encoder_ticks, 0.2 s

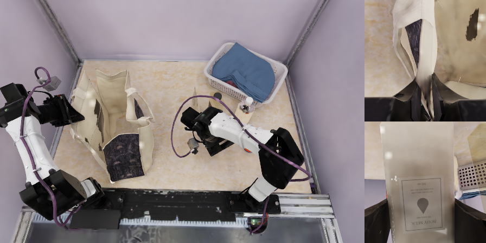R joints 47 91 66 -68 28 -67, 248 -200 133, 28 -37 -89, 89 45 10, 75. L joints 35 69 74 -70 42 20, 247 348 256, 64 -37 -67, -8 -90 43, 13. Camera -159 -41 965, 48 2 -88, 2 -100 -1
2585,3087,2798,1270,2372,1282,75,2447,2835,2894,1255,2531,2276,13

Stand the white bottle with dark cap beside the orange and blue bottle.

2598,3135,2770,1247,2484,1260,35,2449,2841,2899,1255,2528,2275,0
